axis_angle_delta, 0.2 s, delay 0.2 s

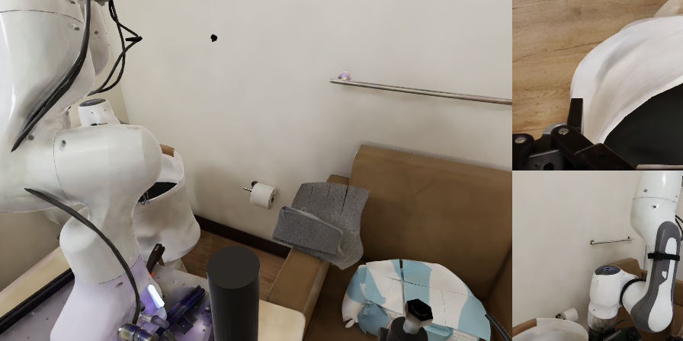R 339 294 -25, 6 4 -100, 23 97 6, 79. Camera -261 -374 571, 81 27 -53, 32 -95 0

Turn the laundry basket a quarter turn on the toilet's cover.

position: 0.3 0.3 -3.1; rotation: 0.51 -0.82 -0.25 1.6; gripper: 6.1
